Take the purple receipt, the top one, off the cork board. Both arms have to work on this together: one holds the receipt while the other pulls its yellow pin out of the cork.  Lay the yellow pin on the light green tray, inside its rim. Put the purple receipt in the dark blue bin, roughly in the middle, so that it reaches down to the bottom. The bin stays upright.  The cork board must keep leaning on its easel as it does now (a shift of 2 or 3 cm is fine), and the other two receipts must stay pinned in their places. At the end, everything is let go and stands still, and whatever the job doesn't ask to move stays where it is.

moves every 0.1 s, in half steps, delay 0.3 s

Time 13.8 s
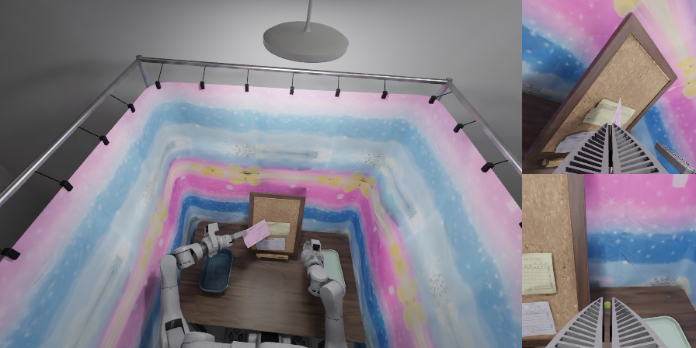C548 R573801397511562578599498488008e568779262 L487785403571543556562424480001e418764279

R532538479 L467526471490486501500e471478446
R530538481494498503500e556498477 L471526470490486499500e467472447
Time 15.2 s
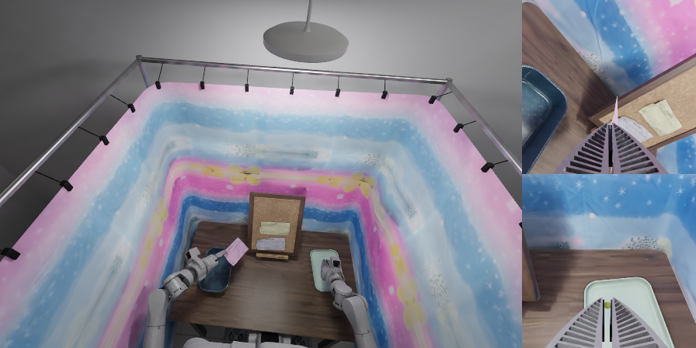C548 R599831385507570571600499490008e597776245 L461802383546560566559424527001e411758246

R524548494498500500500 L457540468484480497500
R521554490494500501500 L453542468484478497500
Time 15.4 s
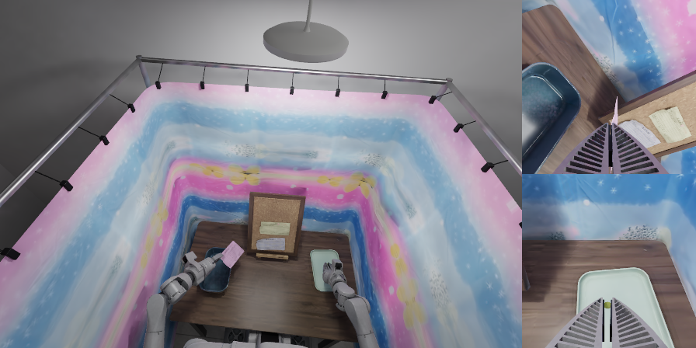C548 R602837383507572569600500490008e599775244 L456805380541562567557425535001e412757242

R514540495 L453540472486478497500e492478475
R506524503 L456538476486480499500e482470482
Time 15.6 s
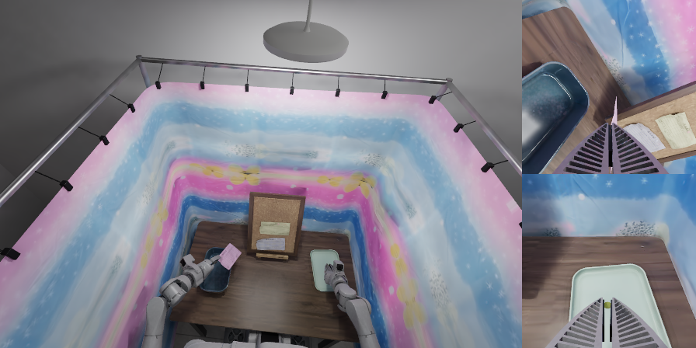C548 R604841382507572569600500490008e600774244 L453808378538565566554427541001e411755239

R503516506 L464536477486484499500
R503514506 L470528481490486499500
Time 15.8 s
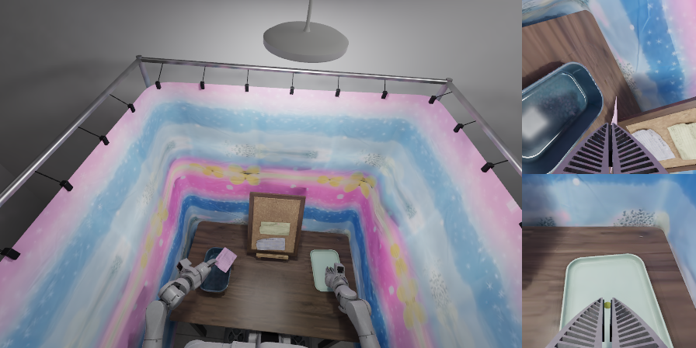C548 R606846381507574567600500490008e600774243 L448812375533568565550429549001e411754236

R502506504 L477524488492488499500e484478495
R500498504 L479522492492490499500e474470502
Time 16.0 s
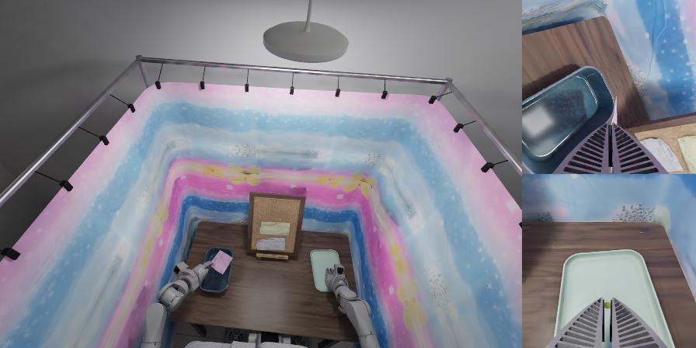C548 R607849381507574566600500490008e600774243 L443815373529571564546431556001e410752234

R501496506 L483516493494494501500
R501496506 L488514495496494500500
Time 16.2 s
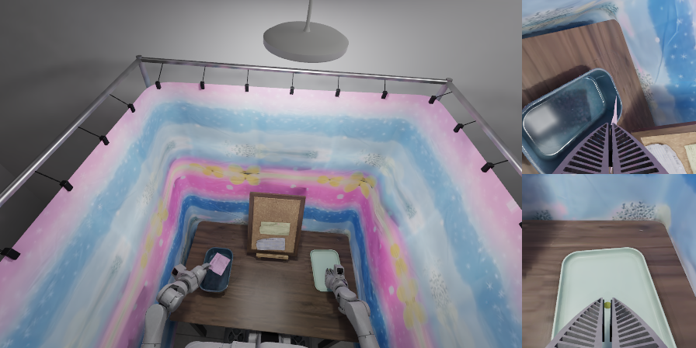C548 R607851381507574567600500490008e600774243 L440818372526573563543433560001e409751234

R500496504 L492514497496496498500
R500496504 L490512497496496500500e474470506
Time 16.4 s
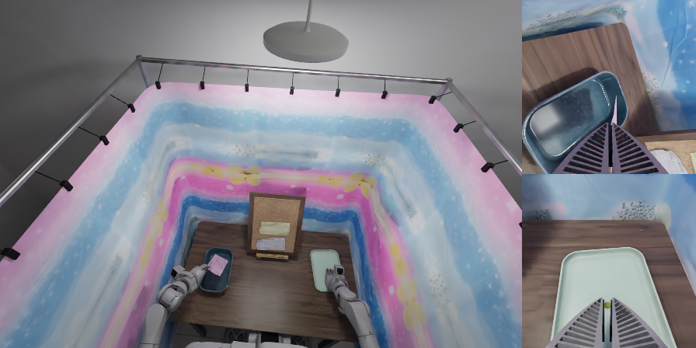C548 R607851381507574567600500490008e600774243 L438820371524574562541434563001e407748234

R500498504 L492510497496496500500e471464509
R500498504 L491510495496496500500
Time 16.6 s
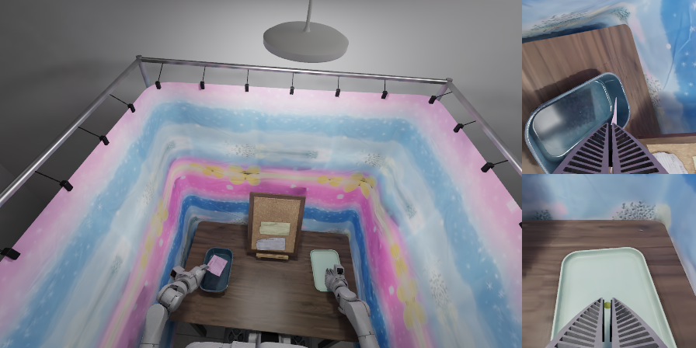C548 R607851381507574567600500490008e600774243 L438821371523575562540435564001e407747234

L494508497
L496506498
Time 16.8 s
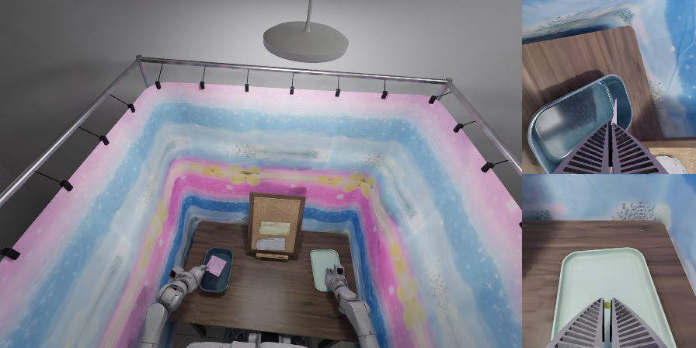C548 R607851381507574567600500490008e600774243 L436822371522576561539436566001e405746235

L500504498e484480505
Le486480505
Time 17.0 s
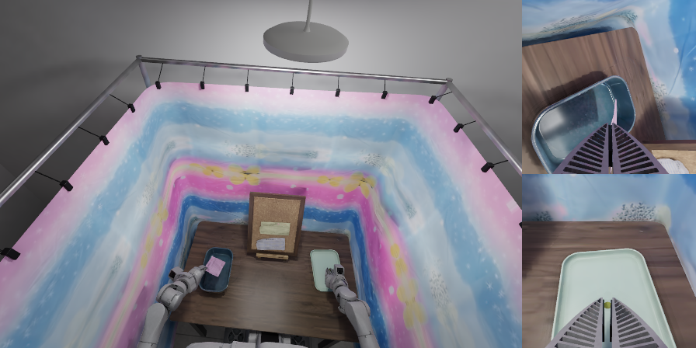C548 R607850381507574567600500490008e600774243 L435823371521577561538436567001e403744235

L500504496
hold
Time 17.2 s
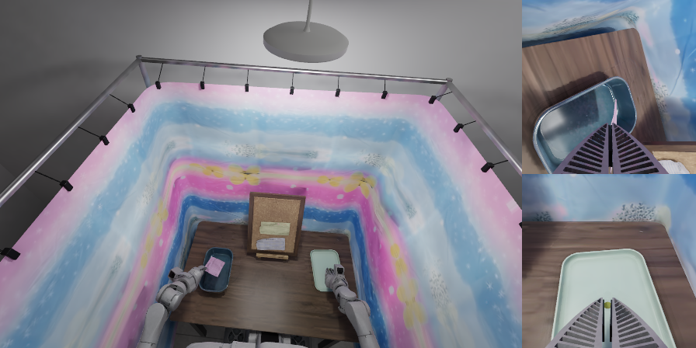C548 R607850381507574567600500490008e600774244 L435823371521577561538436567001e403743236

hold
hold
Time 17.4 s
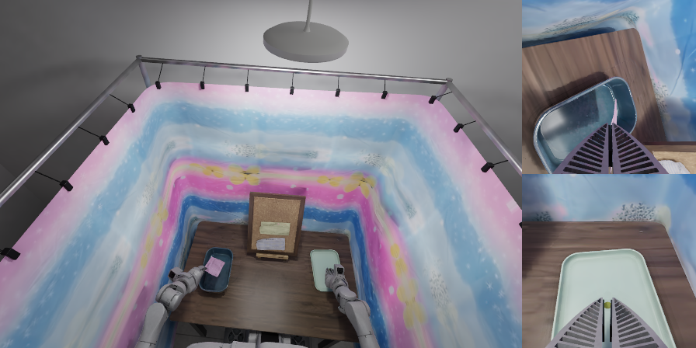C548 R607850381507574567600500490008e600774244 L435823370521577561538436567001e402741236

R498512500 L500530502500498498500
R498522502 L499560506
R498520502 L493550507
R498520502 L493548509
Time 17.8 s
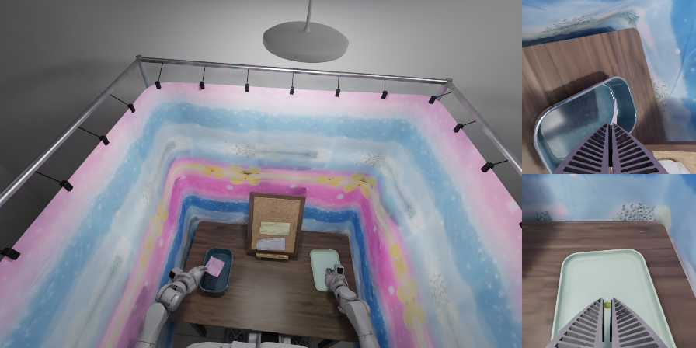C548 R607851381507574567600500490008e600774244 L435824370522577561538436567001e402742236

R496522502 L495556507
R498520502 L495550507
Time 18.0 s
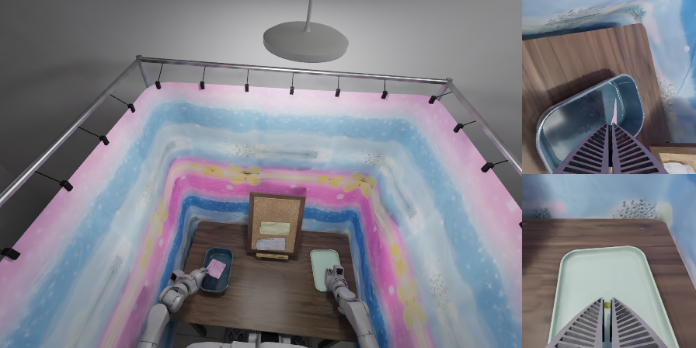C548 R607853381507574567600500490008e600774244 L435831370522577560537436568001e402743237

R498516502 L495540507500498502500
R498514502 L496536504
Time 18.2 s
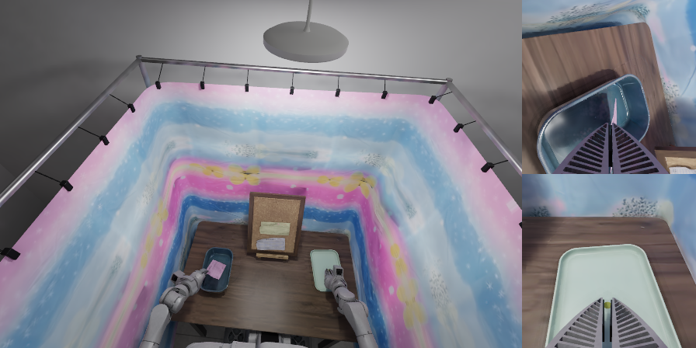C548 R607855382507574567600500490008e600774244 L435836371522577560537436568001e403745239

R496512502 L494530505
R498510502 L494522505
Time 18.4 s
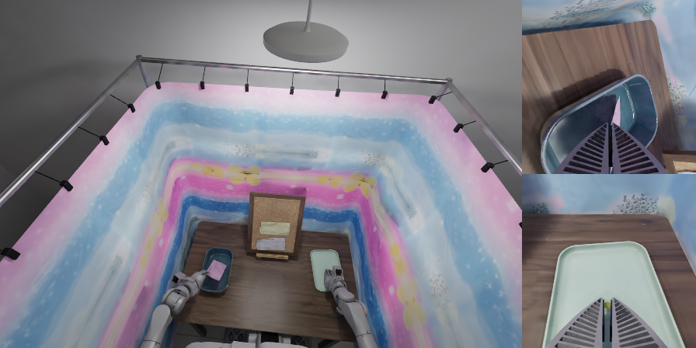C548 R607857382507574567600500490008e599774244 L435841371521577560537436568001e403746240

R498508500 L494518505
R498506500 L494514505
